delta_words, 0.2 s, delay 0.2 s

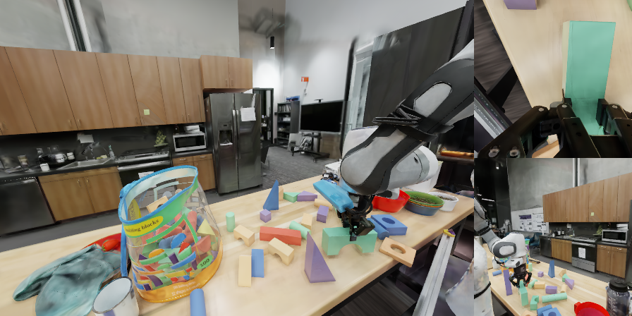R 338 398 425, 0 100 1, -1 -1 100, 28. Camera 475, -2 27 96, 100 7 0

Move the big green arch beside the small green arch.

R left 7 down 17 near 1 tipnear 1 ccw 1 close 28
